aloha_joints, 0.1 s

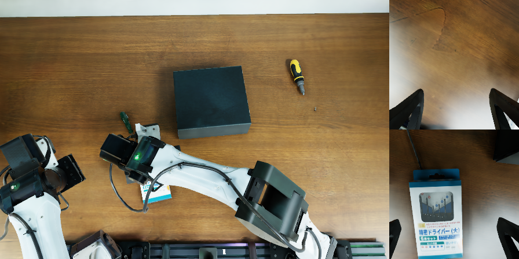R joints 65 124 99 -57 14 53, 228 139 75, 26 2 -97, 18 -98 2, 102. L joints 30 58 40 -52 1 -2, 187 360 124, 30 16 -94, 52 -85 2, 69. Camera 23 36 903, 34 0 -94, -1 -100 0
[0.531, 1.005, 0.703, -0.912, 0.009, -0.032, 0.67, 1.130, 2.164, 1.724, -1.003, 0.236, 0.933, 1.00]

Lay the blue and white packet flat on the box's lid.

[0.543, 0.983, 0.737, -0.909, -0.005, -0.014, 0.68, 1.156, 2.172, 1.720, -1.019, 0.179, 0.942, 1.00]
